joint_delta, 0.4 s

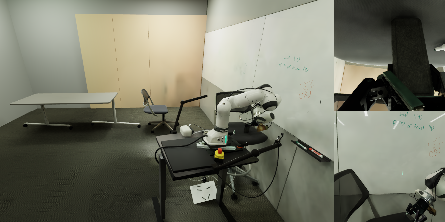R joints -41 61 51 -122 15 158 -119, 508 262 -21, -9 76 -64, -99 -14 -3, 50. Camera -825 -1224 824, 23 91 -35, 97 -24 0

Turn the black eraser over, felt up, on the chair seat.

R508495498500499508503535
